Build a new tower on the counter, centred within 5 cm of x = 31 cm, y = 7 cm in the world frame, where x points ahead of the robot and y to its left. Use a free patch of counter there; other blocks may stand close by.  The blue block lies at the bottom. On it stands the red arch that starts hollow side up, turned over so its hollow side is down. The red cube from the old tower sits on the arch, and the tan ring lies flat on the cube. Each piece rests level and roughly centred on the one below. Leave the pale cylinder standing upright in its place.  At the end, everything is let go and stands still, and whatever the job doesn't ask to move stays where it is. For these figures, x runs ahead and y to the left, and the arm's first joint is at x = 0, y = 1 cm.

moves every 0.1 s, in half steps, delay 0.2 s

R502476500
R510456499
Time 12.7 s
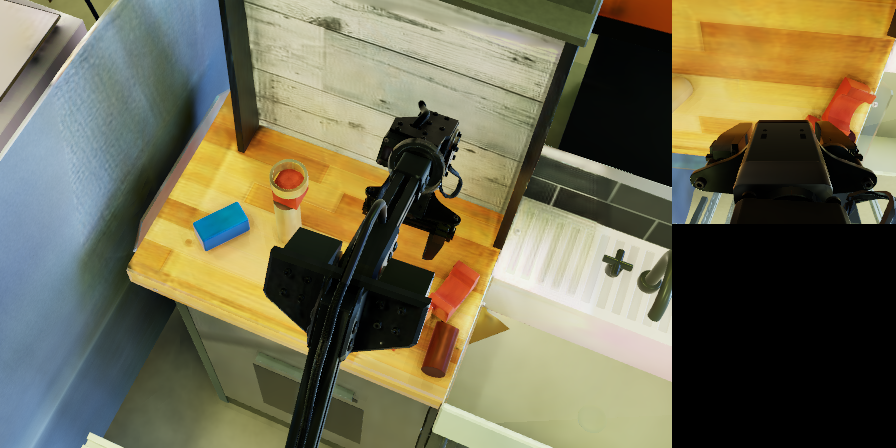C562 R519709353487598482405493532052

R512422501
R512398503
R483398510507514495500
R454412515509524493500
R436454517507524491500
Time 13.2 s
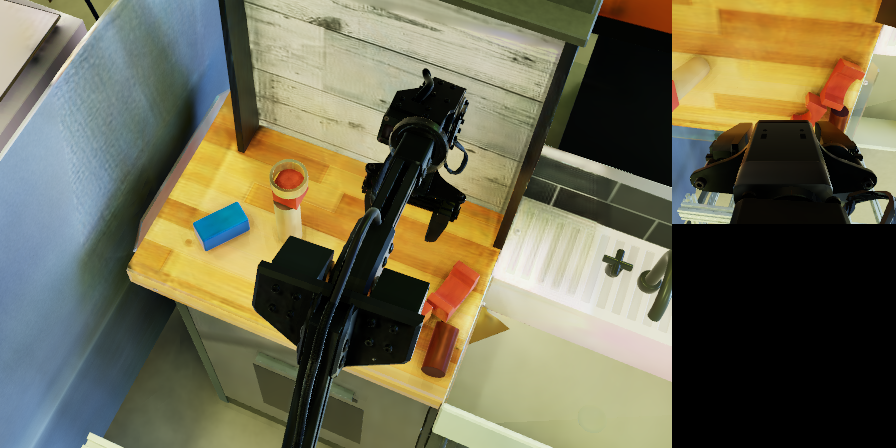C562 R518694352486597480406493534052

R427490521507522491500
R430510517505520492500
R428516515505522494500
R428516515505524492500
R434514513503520492500
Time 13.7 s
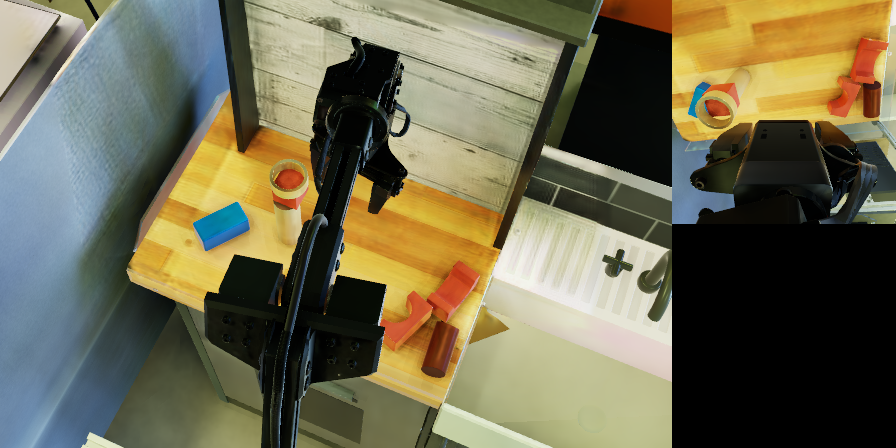C562 R503686356489599489416497555052

R434514515503518492500
R432518517503522492500
R434520515503520492500
R432522515503520490500
R432526517503522490500
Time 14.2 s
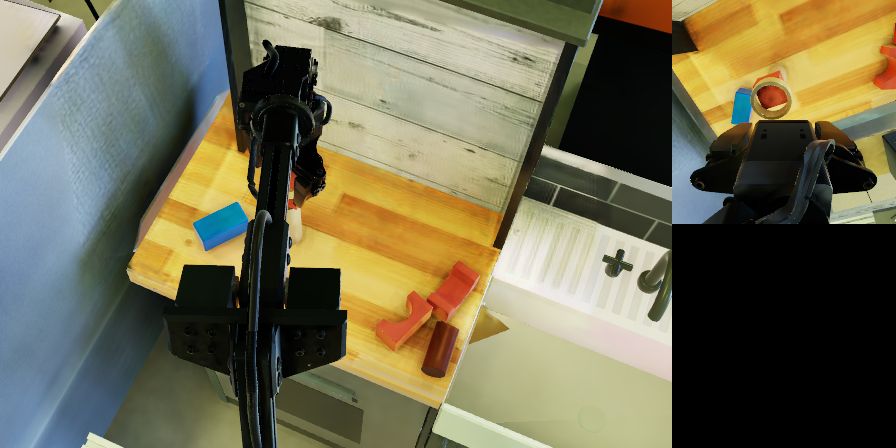C562 R486688360492600496431498573052

R432524517505520492500
R446544515503514494500
R459562510503510494500
R469578507499510494500
R484552502498504496500
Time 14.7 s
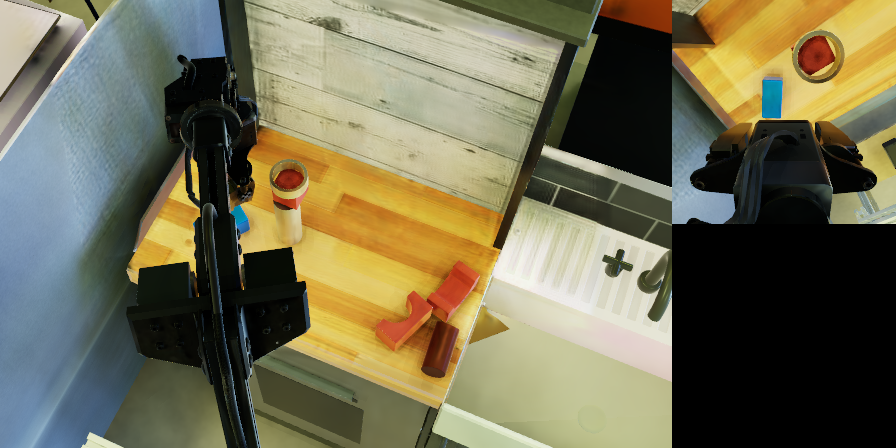C562 R472693362496600499445499584052

R496552498
R506556501
R508556499
R508550497
R508542497496502500500
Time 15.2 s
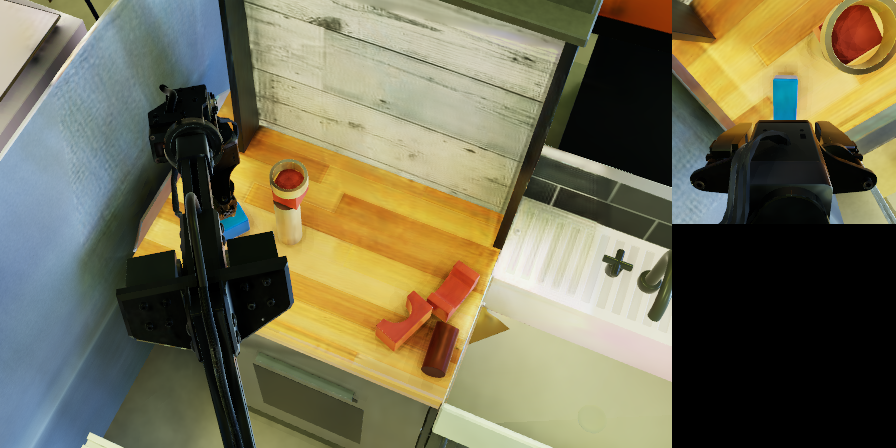C562 R466706364498600502448497586052

R508530499
R508528499
R510526501
R510526499
R510526499
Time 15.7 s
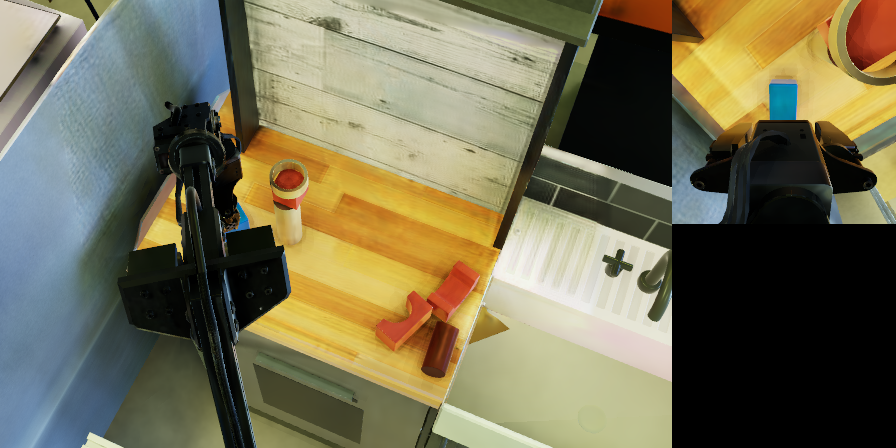C562 R466712364498600501448498586052

R508526499
R508526499
R508520499
R508514499
R508510499
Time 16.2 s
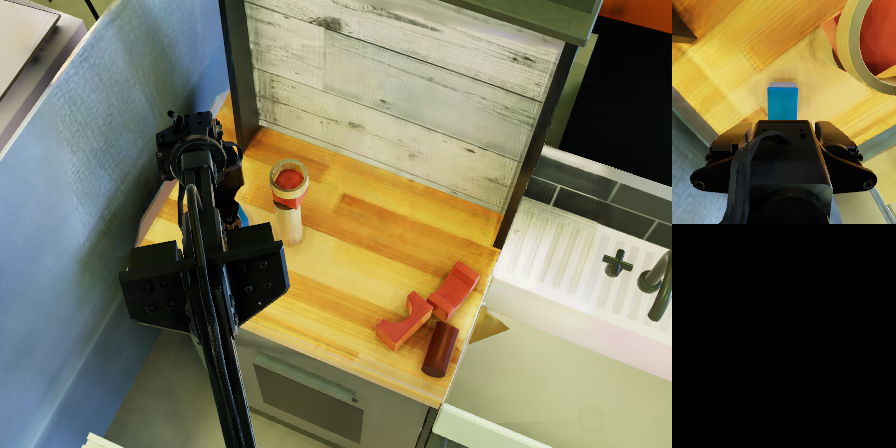C562 R467716364498600501449498586052

R508510501
R508508501
R506504501
R506500503
hold
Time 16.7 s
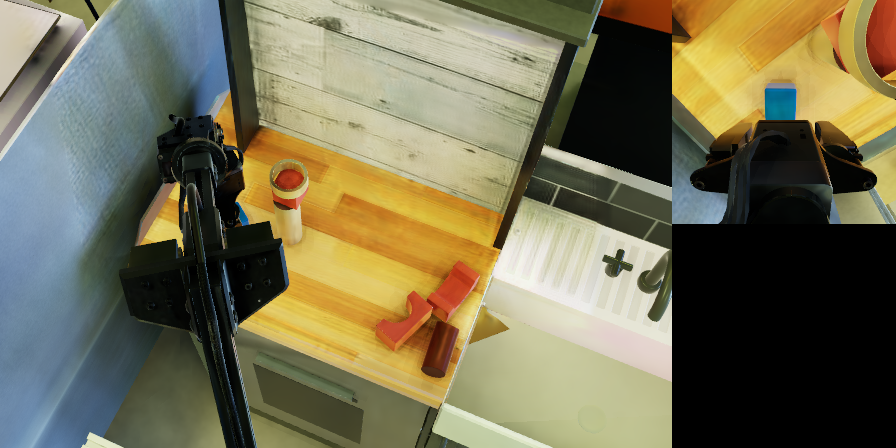C562 R467717363498600500449499586052

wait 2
R504512504500502498500
R507522509
R509526509500504498500
R507516509
R505510507
R505510507
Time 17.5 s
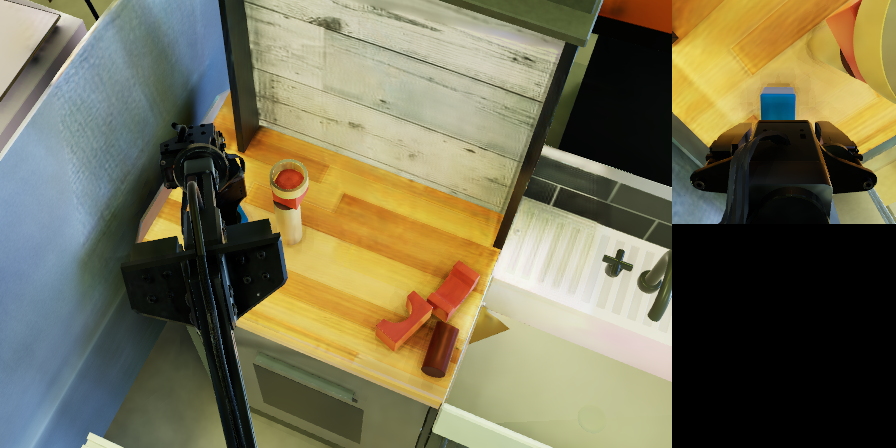C562 R467722363499600499449501586052

R507514507
R507512507
R506512505
R506510505
R505506507
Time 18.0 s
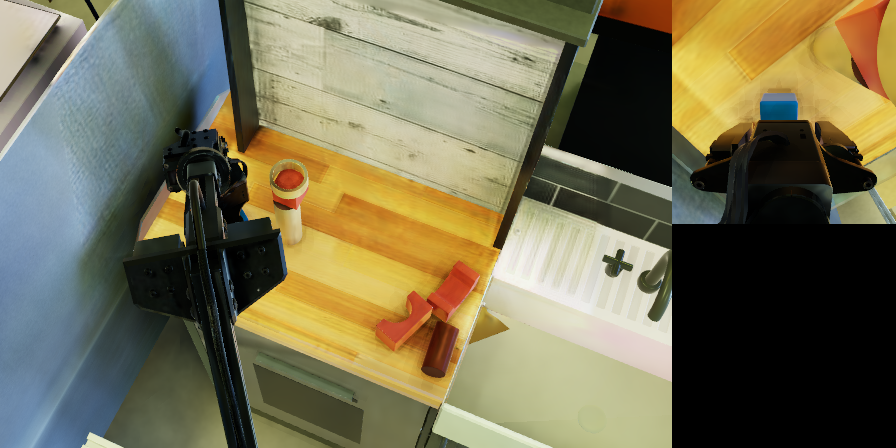C562 R467725364499600499450501586052

R506502505
R504498504
R504496504
R503496506
R504496504
R504498504
R502498504
hold
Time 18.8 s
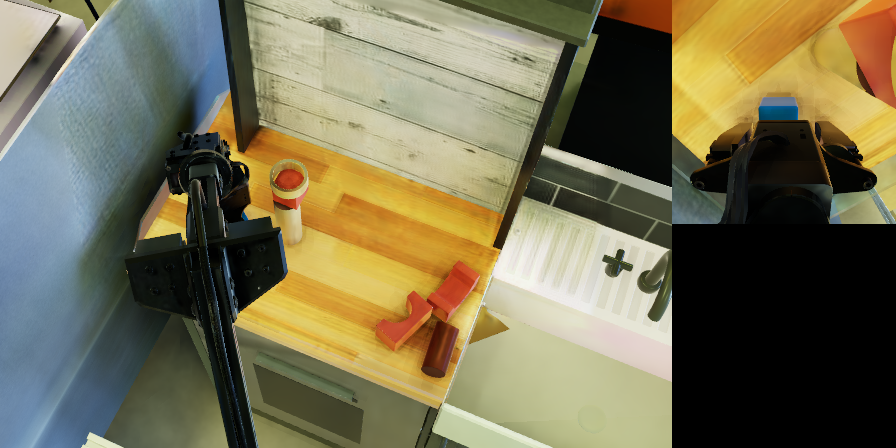C562 R468726364500600499450501587052

hold
hold
R500500500500500500460
R500500500502500500460
R500500500502500500461
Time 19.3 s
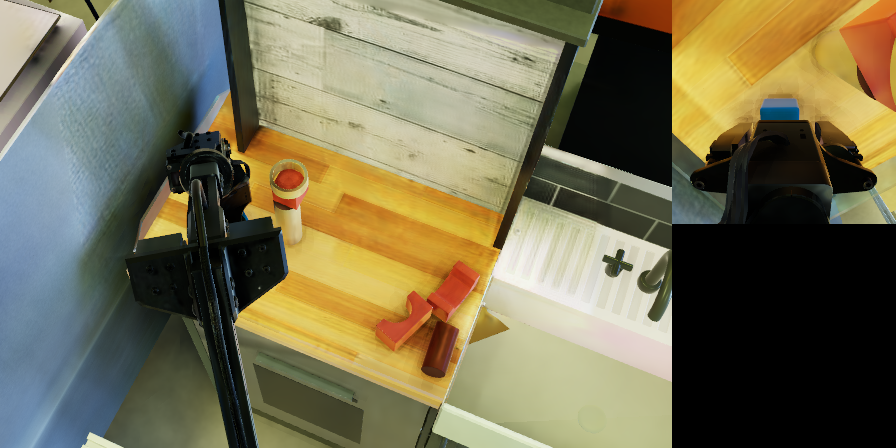C562 R468726364499600499450500587046

R500500500500500500472
R500500498500500500472
R502502498500500500472
R500480496498500500490
R500458496
R500428496
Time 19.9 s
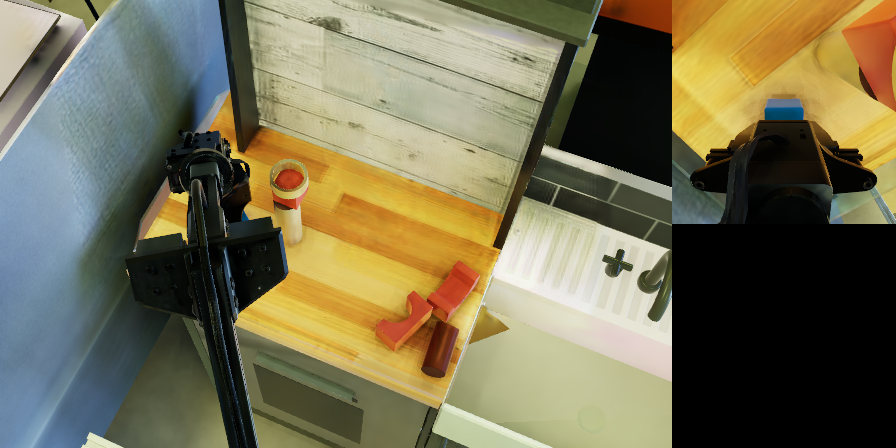C562 R468726365499600500450500587029

R500400502
R507390495502494500490
R514390485502490500490
R532430467504480500490
R545474452504472500490
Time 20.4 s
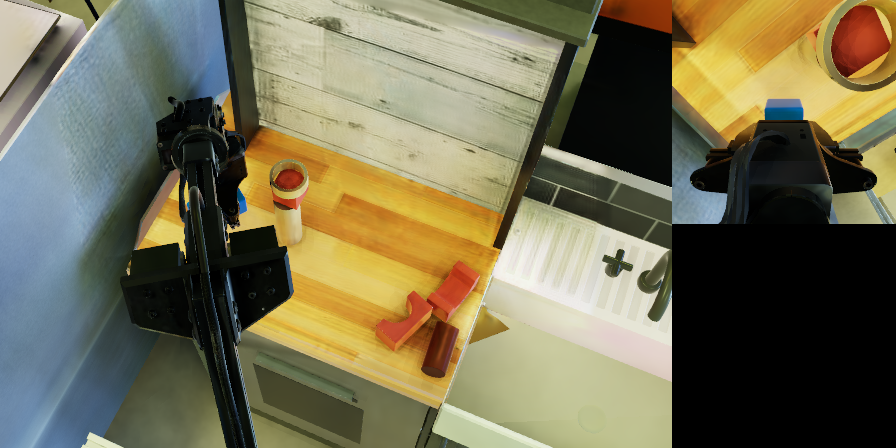C562 R468708363500600498448501586029

R541496454500480500490
R543506456500482502490
R545512454504474502490
R541512458500480502490
R544512462500480502490
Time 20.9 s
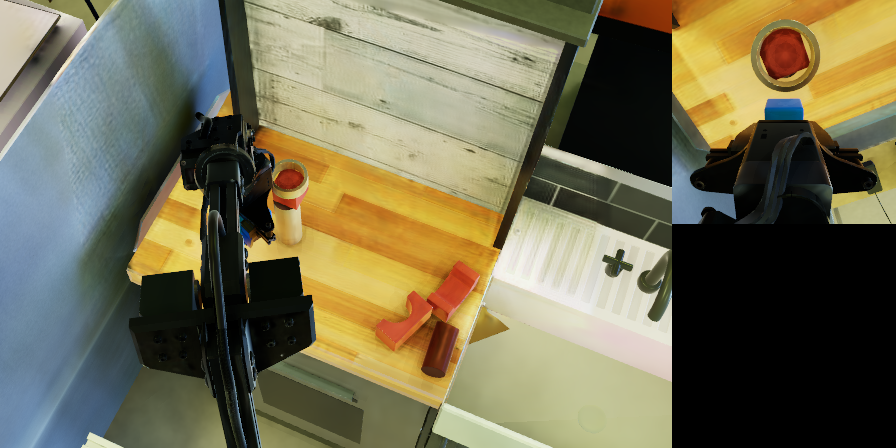C562 R478704353500600500430500571029

R552518461502472502490
R537514470500484502490
R542516478500484500490
R548524479500470500490
R559530478498468502490
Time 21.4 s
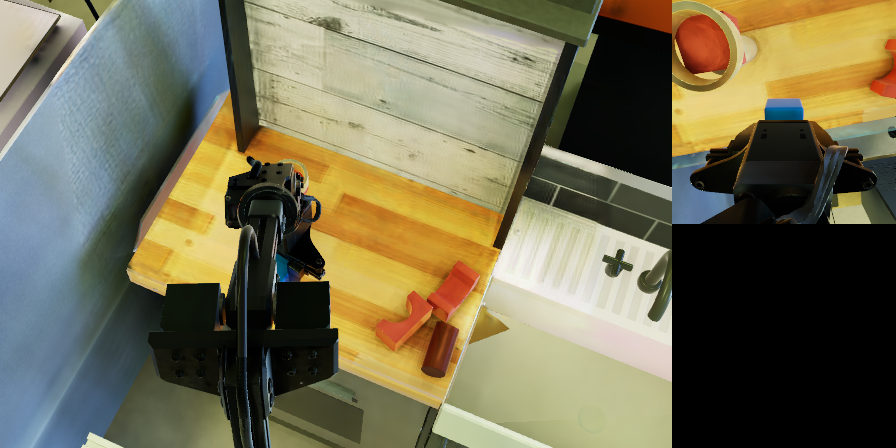C562 R487708345500600499417500556029

R564534483498470502490
R558540486498476502490
R546540487496482502490
R529532489496490502490
R515532491498496502490
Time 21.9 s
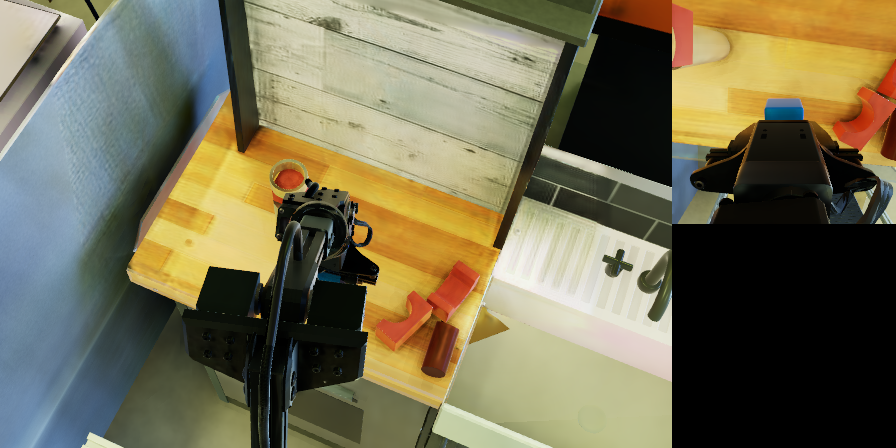C562 R501715343500600501403500525029

R509530493
R505528492498498502490
R503520492
R499518494
R498518496
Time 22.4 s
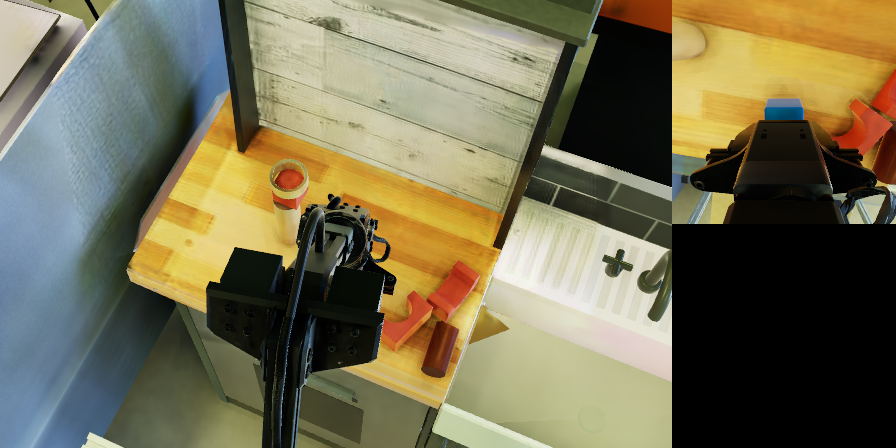C562 R504721342500600501402500520029

R498518496
R496514498
R498514500
R500512504
R498510500
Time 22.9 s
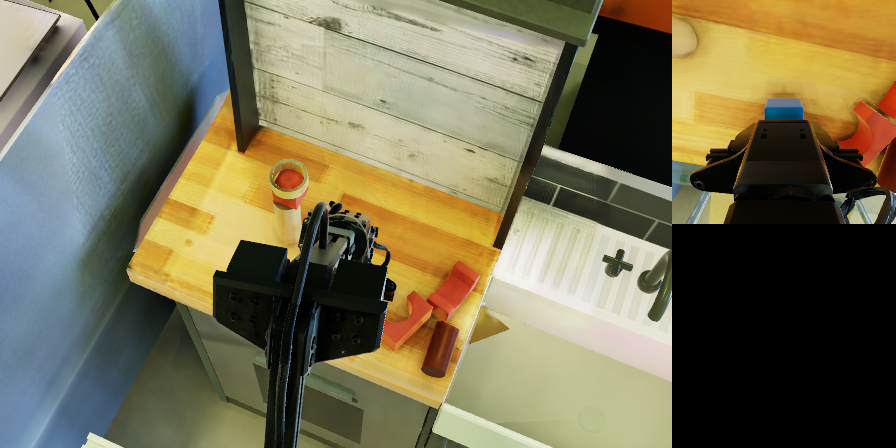C562 R504724342500600500402500520029

R498504500
hold
hold
R500500502502500500514
R500500502502500500512
R500500502502500500510
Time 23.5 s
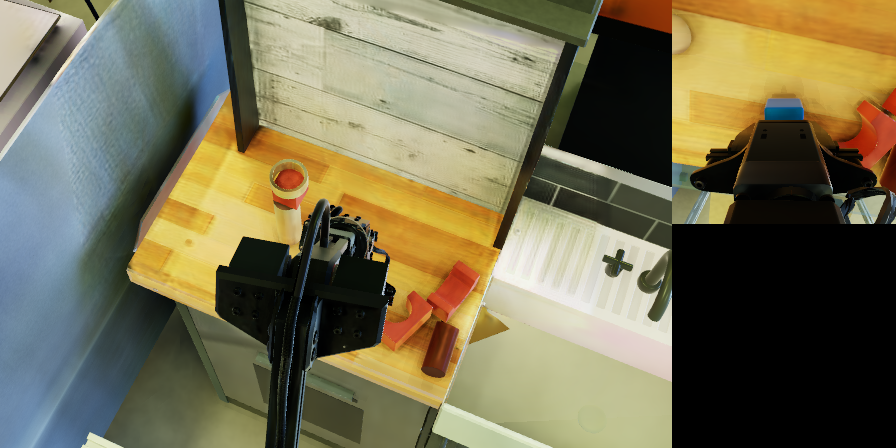C562 R504726341500600499402500520030

hold
hold
hold
R500478496498500500500
R499456492
R517444496509508495500
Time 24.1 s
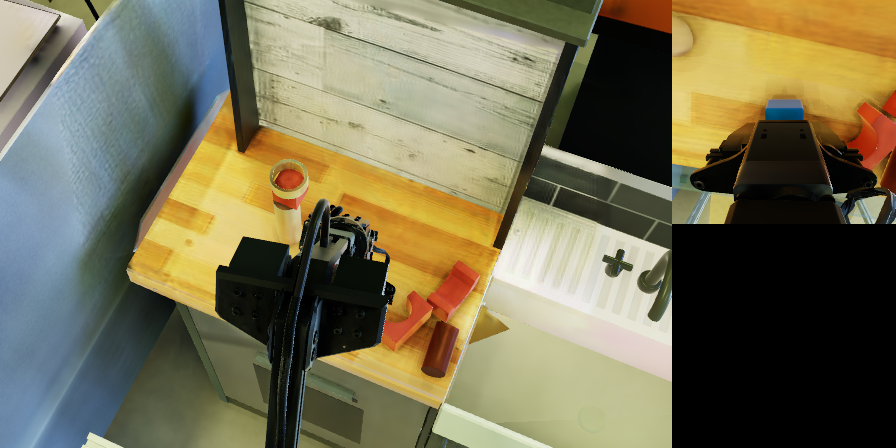C562 R504726341499600499402500520040

R534440506521516490500
R546458503526520487500
R554474504530522485500
R552486499530522485507
R552490499528522487507
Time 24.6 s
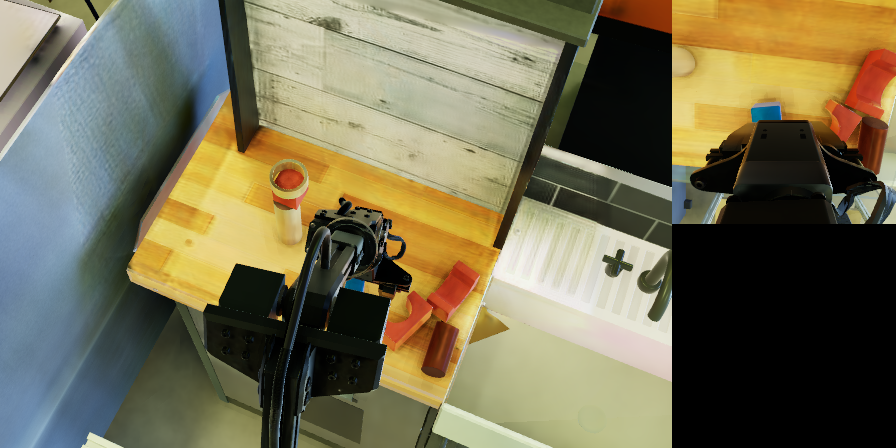C562 R510715343506599513405502530040

R552492499529520493505
R553494497532518497500
R555496494531520495500
R553498493527522491500
R535500492517514494500
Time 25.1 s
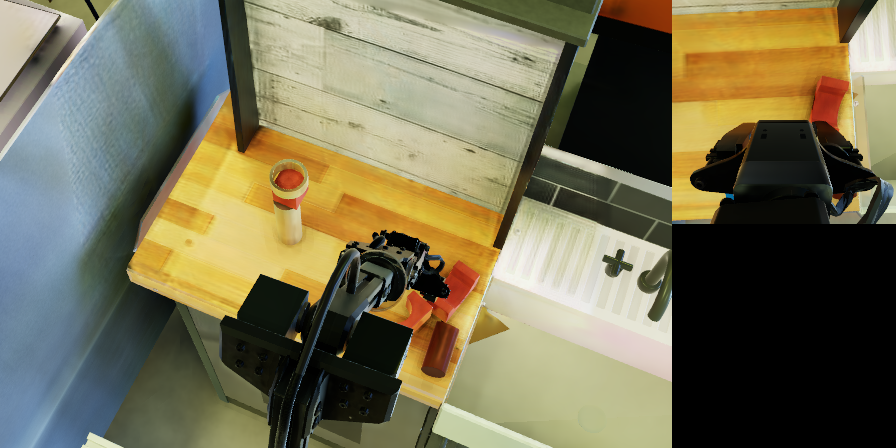C562 R522713345518590539411498545047

R525504493511512493500
R524504497511514491500
R523506494509514493500
R517508494507512495500
R509506495502504496500
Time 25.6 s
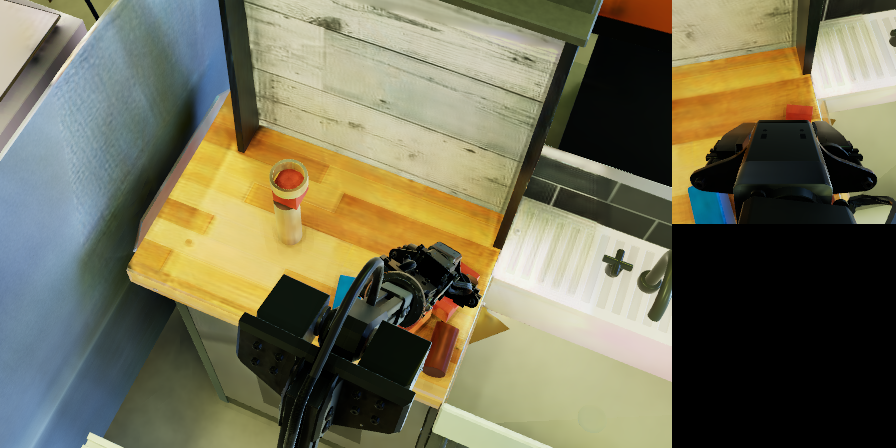C562 R530711346530581551416497554047

R502512496498504498500
R502516498498506498500
R502518502500506496500
R500518504498504496500
R496512502
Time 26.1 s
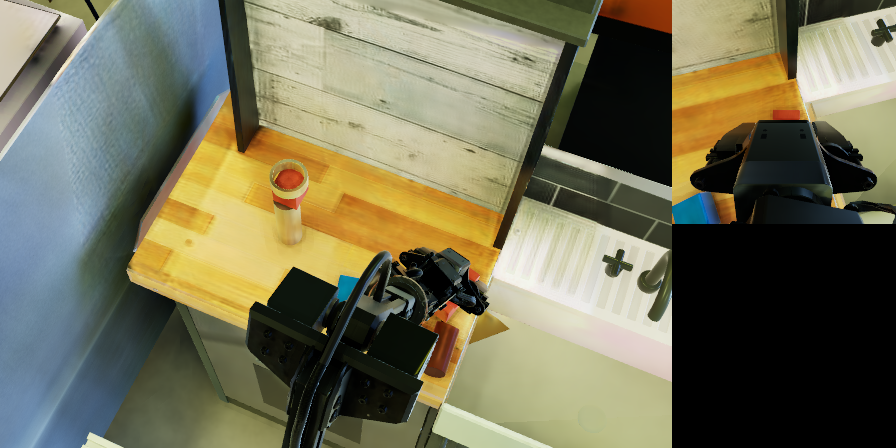C562 R534713345537577551421498561047

R494506501
R494502503
R494502503
R494500503
R494500503
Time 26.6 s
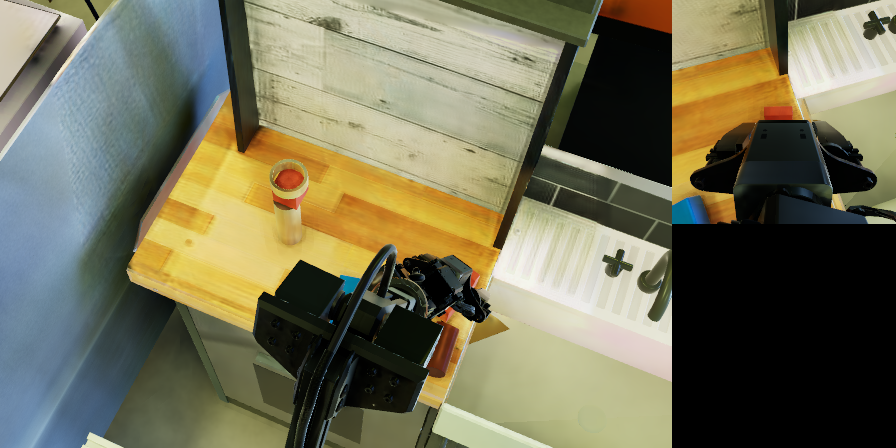C562 R535715344540578549423500564047

R496500504
hold
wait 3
R498516500498498504500
R498530502493498507500
R498528500491500507500
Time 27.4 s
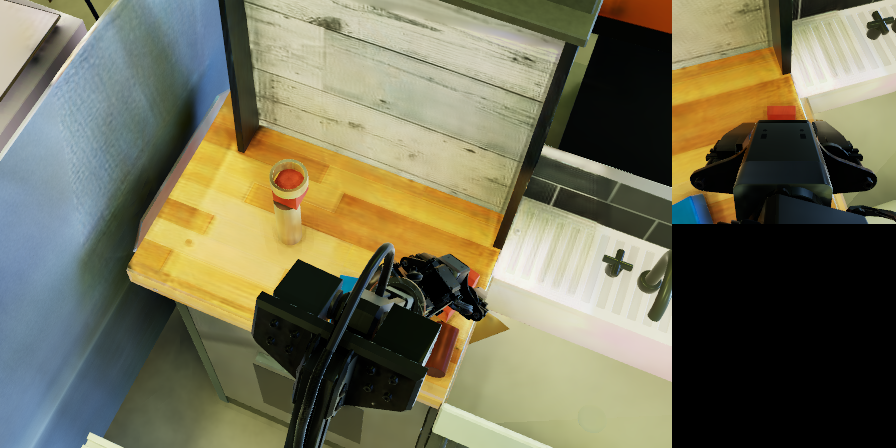C562 R534716345539578549422499563047

R500524496493502505500
R503522494495502506500
R503522494493502505500
R503516494496500504500
R502514496498502504500
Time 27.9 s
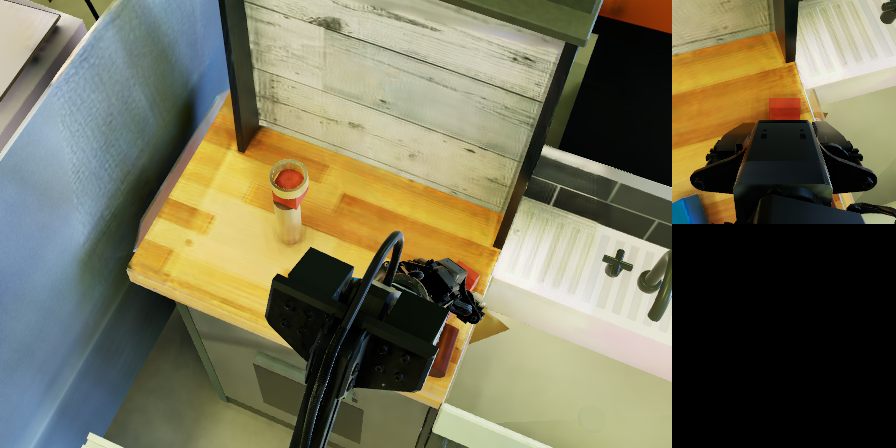C562 R534721345536581546422499562047

R503514494496502504500
R502516496
R502514496496502504500
R502514496
R502508496
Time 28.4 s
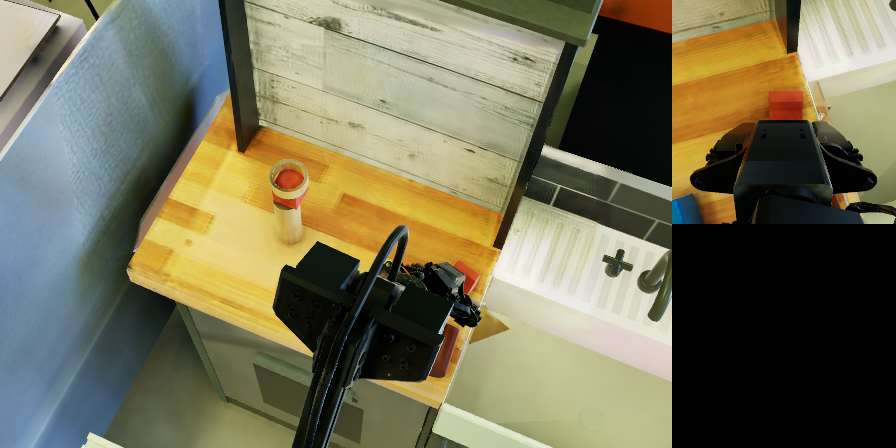C562 R533724345534583544422499562047

R503504494
R504502496
R502502496
hold
hold
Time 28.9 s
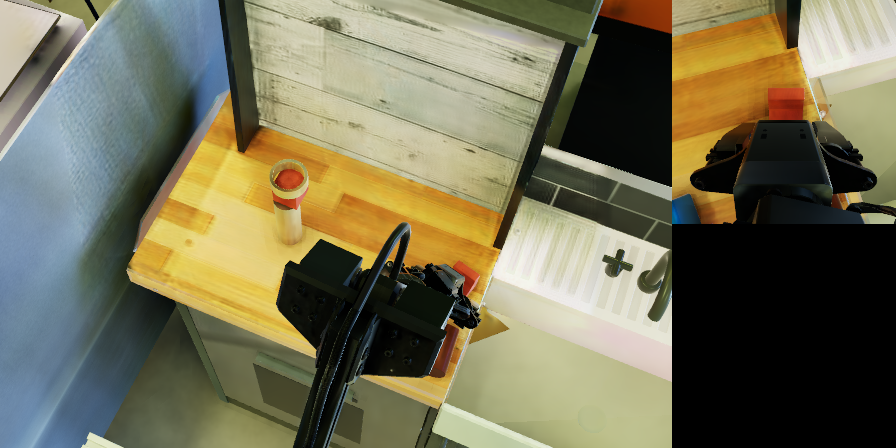C562 R533725345533584543422499562047

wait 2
R502500498500500502460
R502500498500500502460
R502500498498500500467
R500500498498500500471
R500500500500502500471
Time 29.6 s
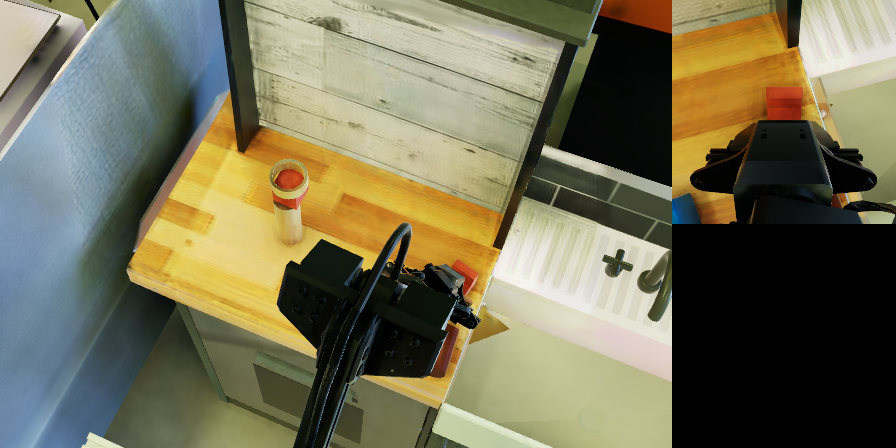C562 R533726345533584543421499562030

R500500500500500500471
R500478500504498504490
R498456500507494507490
R498428502499494508490
R500404504491492507490
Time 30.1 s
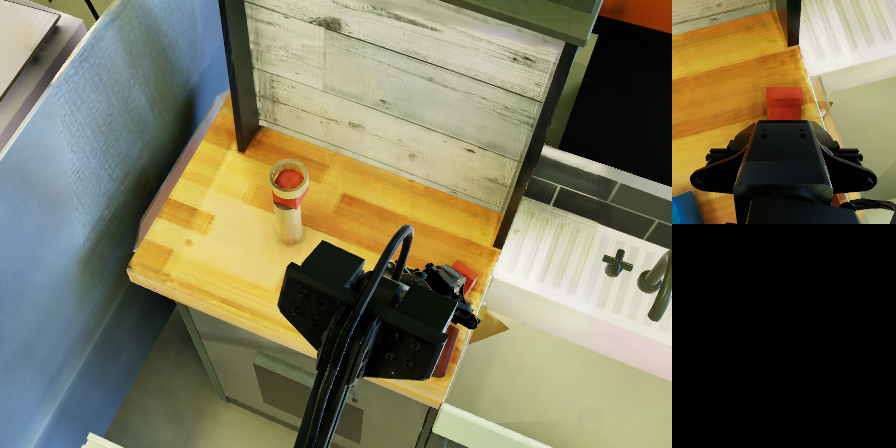C562 R533724345530585544421497561030

R493418509481498504490
R487442513472496495490
R471470511470488503490
R459484512469484511490
R461492510470486515490
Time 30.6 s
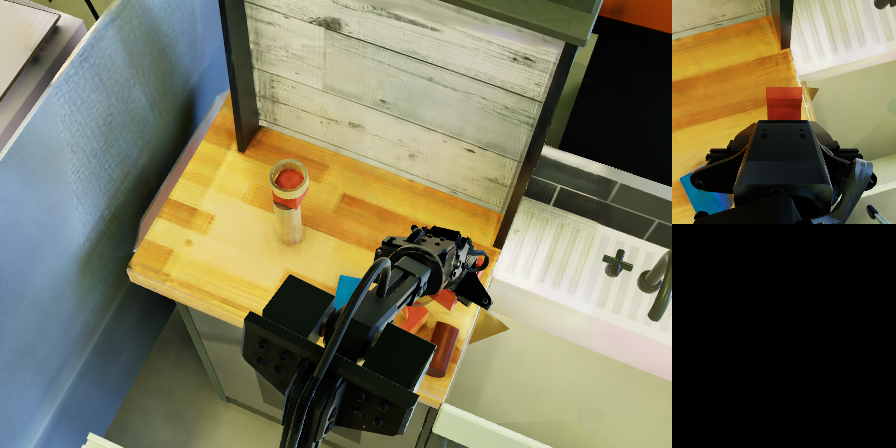C562 R532711342523594525421503561030

R461498508470486517490
R463500504470486519490
R463500504468486517490
R463500504468486517490
R461502504468486519490
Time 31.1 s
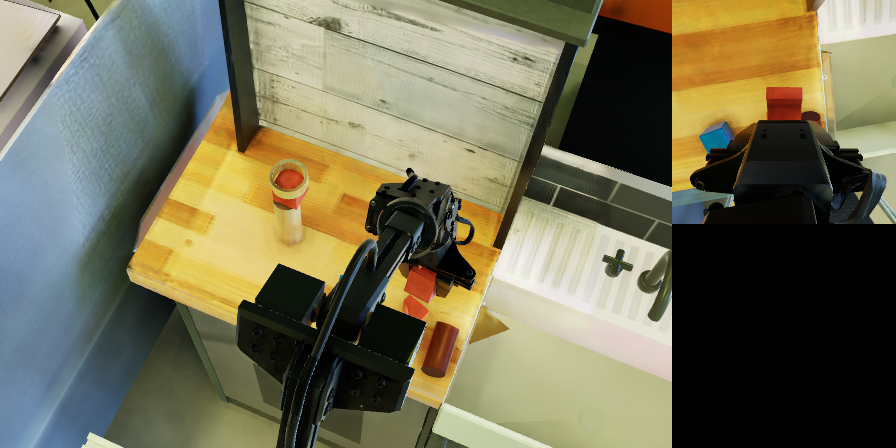C562 R525708342509600498415508552030

R463502504468486519490
R463502504468486517490
R462504502468486517490
R462504502468486519490
R462504502468486519490
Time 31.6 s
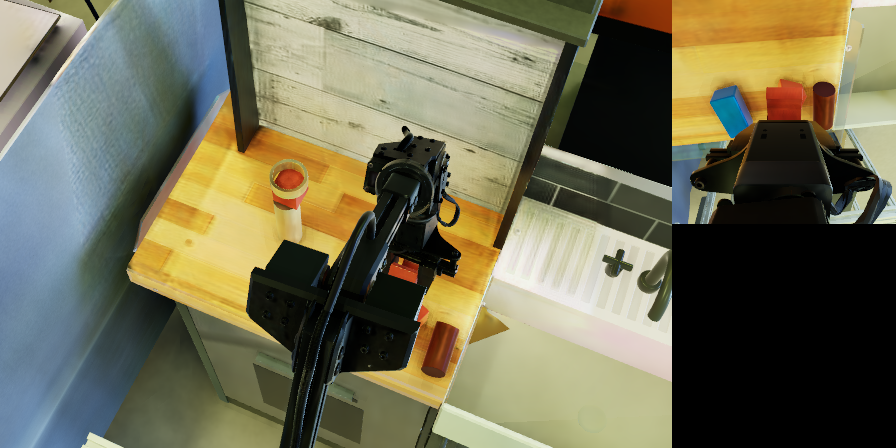C562 R520707341497596471410510543030

R462504502468486519490
R462504502468486519490
R462504502468488519490
R462504500468488521490
R464506500468486521490
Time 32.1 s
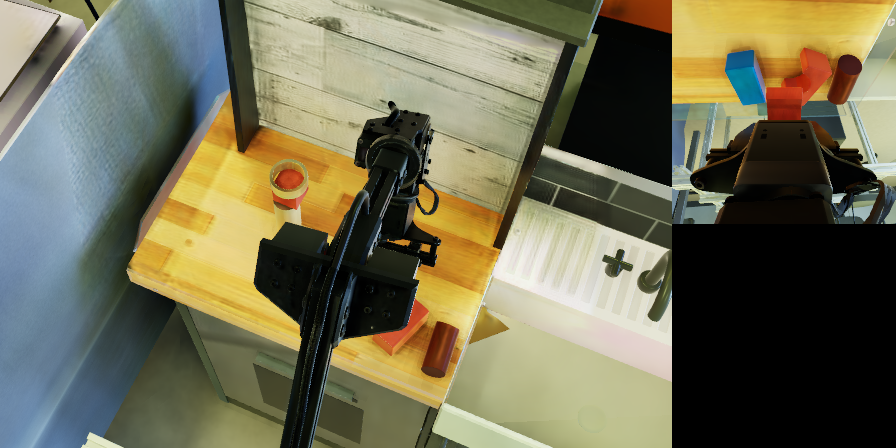C562 R513706340487580441405508532030

R466510500470488517490
R466512500474488515490
R470514501480490514490
R476516502485492512490
R482520502493494507490
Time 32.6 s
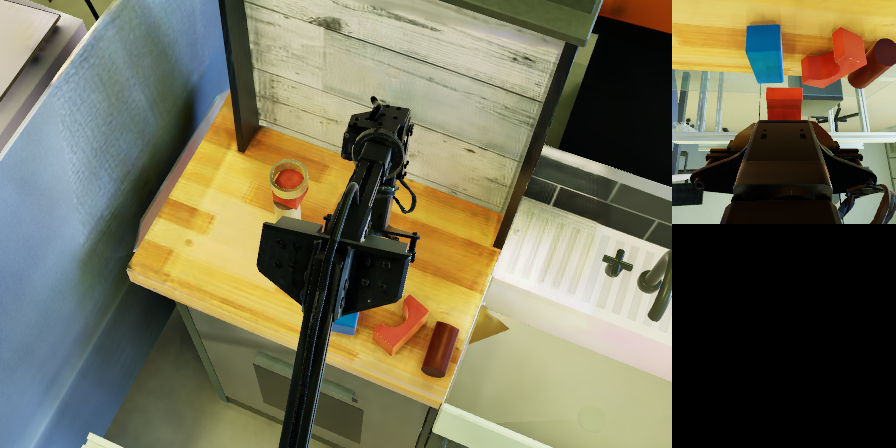C562 R507707339482559421403502523030

R486520503500496504490
R489518505
R491516505
R489516505
R489516505
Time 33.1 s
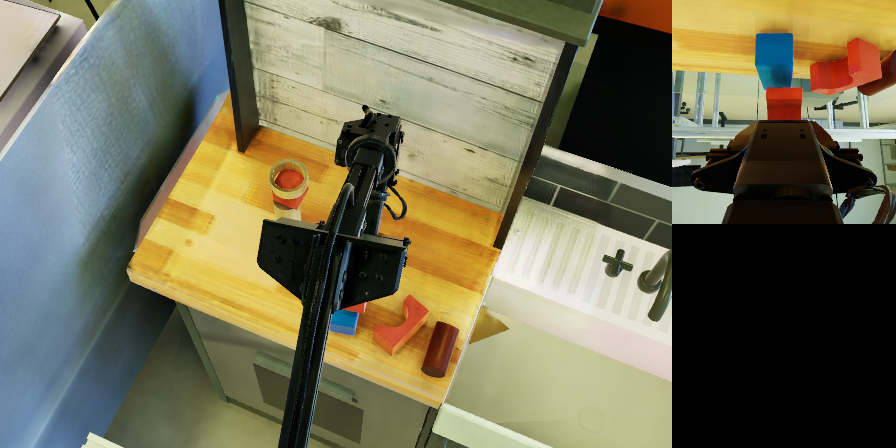C562 R505710339482553417402501521030

R491512507504498504490
R491506505
R489502505
R489502505
R492502503
